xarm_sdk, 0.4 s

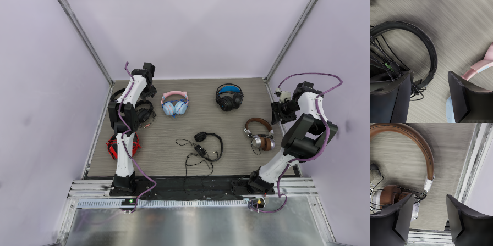R 318 -478 114, 26 3 -97, 8 -100 -1, 50. L 519 258 97, 36 33 -87, 66 -75 -1, 50. Camera -117 14 855, 51 2 -86, -1 -100 -2
right.set_servo_cartesian([317.6, -478.1, 113.6, -179.2, -15.1, 4.2])
right.set_gripper_position(480)
left.set_servo_cartesian([519.1, 257.7, 97.2, -179.1, -29.1, 40.7])
left.set_gripper_position(483)

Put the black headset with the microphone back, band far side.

right.set_servo_cartesian([317.6, -478.1, 113.7, -179.2, -15.2, 4.1])
right.set_gripper_position(478)
left.set_servo_cartesian([519.7, 256.1, 115.7, -180.8, -30.6, 41.4])
left.set_gripper_position(481)
